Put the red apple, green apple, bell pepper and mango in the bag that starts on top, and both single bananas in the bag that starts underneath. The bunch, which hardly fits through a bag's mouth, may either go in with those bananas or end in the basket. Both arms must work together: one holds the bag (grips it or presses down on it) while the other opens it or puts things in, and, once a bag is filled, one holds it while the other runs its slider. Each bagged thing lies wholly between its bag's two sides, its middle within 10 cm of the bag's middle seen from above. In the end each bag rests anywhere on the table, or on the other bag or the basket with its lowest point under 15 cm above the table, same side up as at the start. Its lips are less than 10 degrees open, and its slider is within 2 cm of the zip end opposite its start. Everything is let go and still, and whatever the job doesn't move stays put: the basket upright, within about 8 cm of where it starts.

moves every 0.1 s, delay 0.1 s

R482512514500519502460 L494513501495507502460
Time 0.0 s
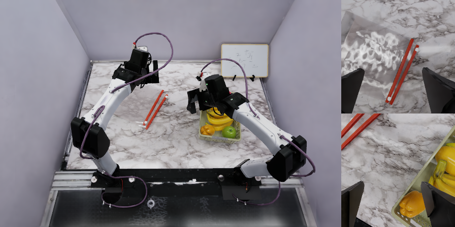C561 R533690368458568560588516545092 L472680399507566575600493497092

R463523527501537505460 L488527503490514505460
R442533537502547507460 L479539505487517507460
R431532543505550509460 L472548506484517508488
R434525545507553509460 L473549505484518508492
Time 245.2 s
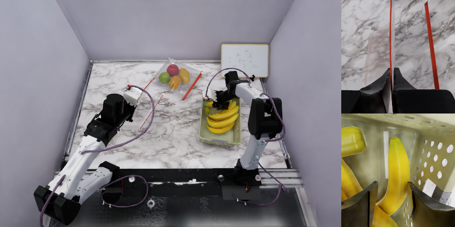C561 R567731391454588516496480598048 L461686361530550581587521455002

R488516499497498501500
R490516497497499501500
R491515496496499501500
R491515496496499501500
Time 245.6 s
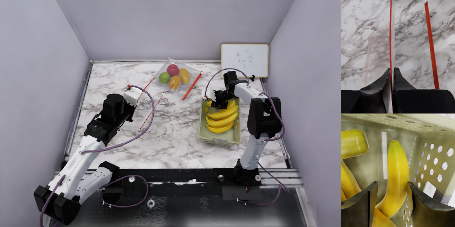C561 R567732391454587517495479598047 L461686361530550581587521455002

R491515496496499501500
R492514496496499501500
R493513496496499501500
R493513496497499501500
R493513496497499501500
R493513496497499501500
R493513496496499501500
R493513496497499501500
R493513496497499501500
R493513496497499501500
R493513496497499501500
R493513496496499501500
R497498497496499500500
R501484498496500500500
R503484499496502498500
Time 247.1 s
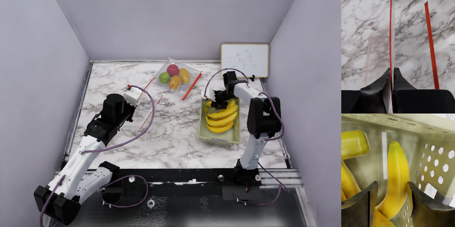C561 R566731391454588515495481598047 L461686361530550581587521455002

R506484500497504496500
R509487500498506494500
R511489500498508492500
R510489502499508491500
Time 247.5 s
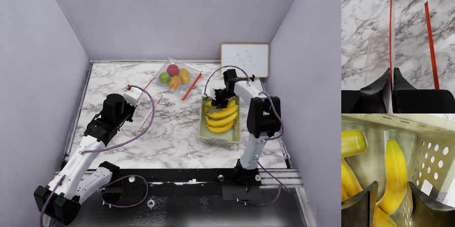C561 R568730392457589515498482598048 L461686361530550581587521455002

R508488504500508490500
R505488503501506492500
R503489502501504494500
R503490501500503496500
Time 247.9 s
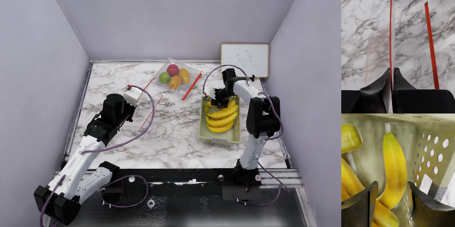C561 R569730392463591516501483599048 L461686361530550581587521455002

R503490501500502497500
R502490501501502497500
R502490501
R501490501
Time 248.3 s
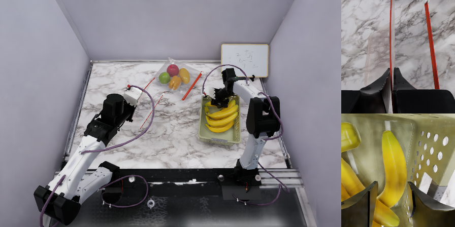C561 R570729392465592517503483599048 L461686361530550581587521455002

R500491501
R500492501
R500494500
R500495500
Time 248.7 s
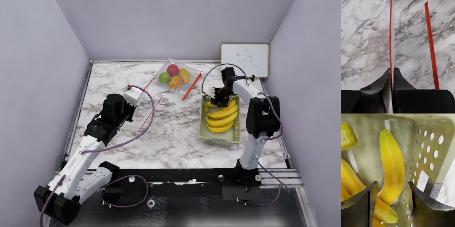C561 R570728393466593517503483599048 L461686361530550581587521455002

R499495500
R499496501
hold
hold
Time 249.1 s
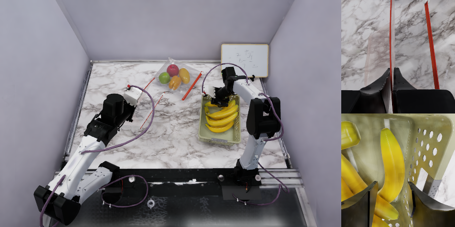C561 R570727392466592518503482598048 L461686361530550581587521455002

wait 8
R497507503
R495512507501501501500
R496512507
R495517507
R496521505
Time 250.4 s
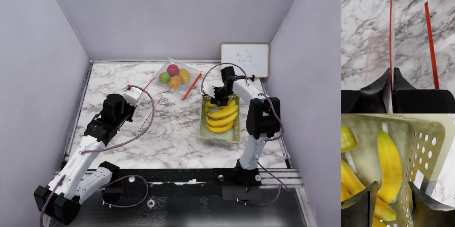C561 R568727394466592520504480598048 L461686361530550581587521455002

R496525503
R496527502
R497527500498500500500
R498525500497499500500
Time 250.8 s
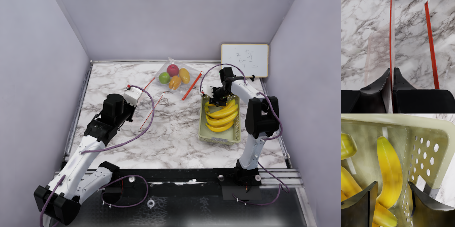C561 R567729394466592520504480598048 L461686361530550581587521455002

R498525499
R498523499
R499520499
R499517499
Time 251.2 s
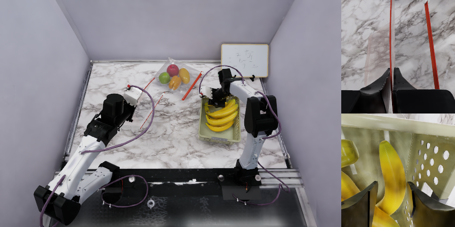C561 R566732394466592519503481598048 L461686361530550581587521455002

R500517499
R500516499
R500516499
R500515499
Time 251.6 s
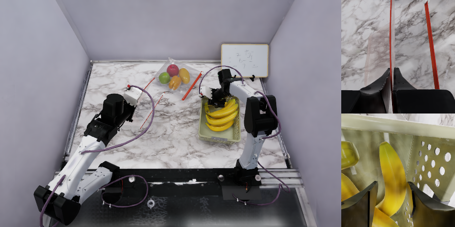C561 R566734394466592519503481598048 L461686361530550581587521455002

R500510499
R500505499
R500505498
R500505498
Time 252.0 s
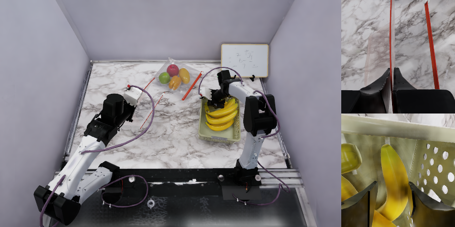C561 R566735395466592519503481598048 L461686361530550581587521455002

R500504498
R500504497
R500503497
R500503497
R500503497
R500502497
R500502497
R500502497
R500502497
R501502498
R501502497
R500502498
R501502497
R500502497499500500473
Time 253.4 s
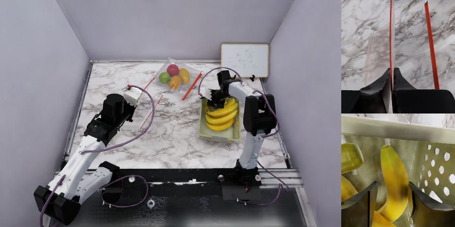C561 R566735395466592519503481598048 L461686361530550581587521455002

R501502498499500500473
R501501497498500499479
R502499495497501499488
R502499495497501499488
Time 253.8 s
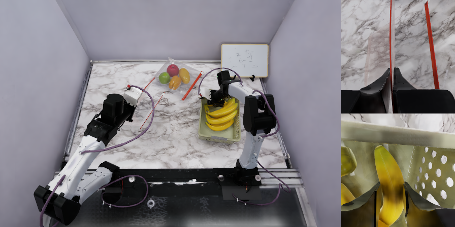C561 R566736396465591520502480598033 L461686361530550581587521455002

R502499495497501499488
R501493499494497499490
R501487502490494498490
R505473504496495491490
R510458504505496484490
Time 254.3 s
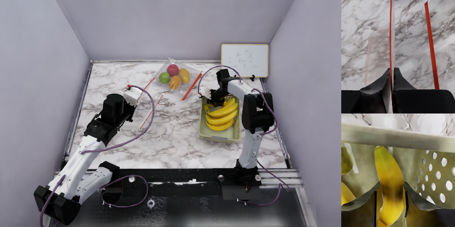C561 R566736396467594510499489599032 L461686361530550581587521455002

R513438503518499475490
R515418506529502469490
R513401507537502468490
R513394508541503469490
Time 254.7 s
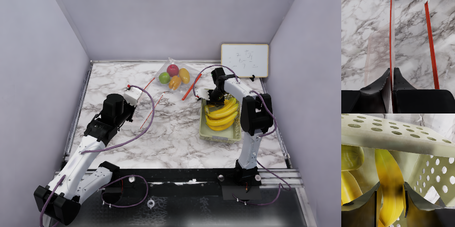C561 R567722391492597521489479597032 L461686361530550581587521455002

R507400507540503473490
R501409505537502477490
R488420502533496484490
R477425500530491490490
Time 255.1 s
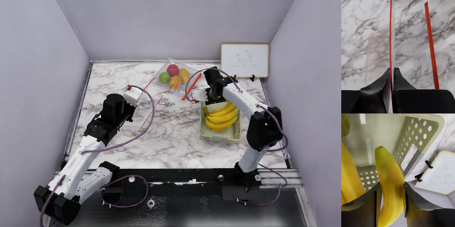C561 R565706388510591540478463590032 L461686361530550581587521455002

R461434494524483499490
R446440490518476506490
R433448485512469512490
R423455481507464516490
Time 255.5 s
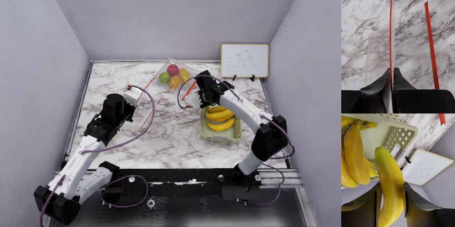C561 R551696382501587549459456580032 L461686361530550581587521455002

R417455478504462519490
R414451478504461521490
R413446477504461523490
R413448476504460523490
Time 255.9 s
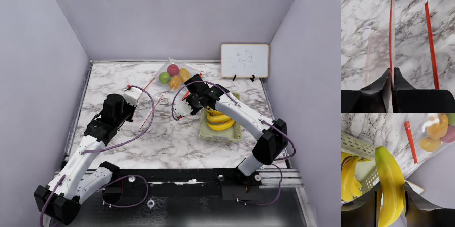C561 R525691372470588536436453561032 L461686361530550581587521455002

R413452475502460523490
R412456474501459522490
R412458472500459521490
R413457469500458522490
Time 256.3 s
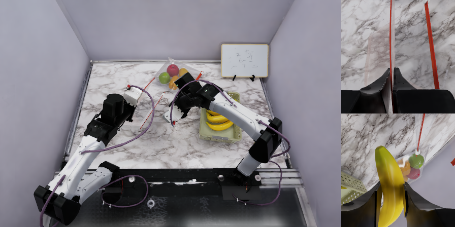C561 R505687364450585517426448542032 L461686361530550581587521455002

R416455474501462521490
R419454480502467521490
R443458488503478518490
R466463492504486514490
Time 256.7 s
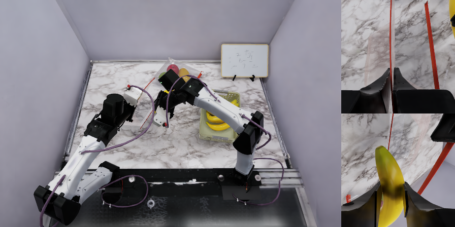C561 R482684359438578495422440521032 L461686361530550581587521455002

R487466494505493511490
R491463499507496511490
R490464501507497511490
R490464502507497511490
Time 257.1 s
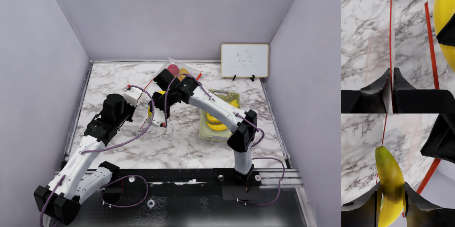C561 R481684357438578490422440519032 L461686361530550581587521455002

R491466502507498511490
R493472502506499509490
R496480501505499507490
R498485500503500505490
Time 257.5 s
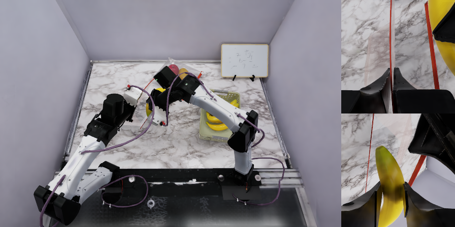C561 R479677358432573493427434514032 L461686361530550581587521455002

R500491500502500503490
hold
R501504500
R501507500
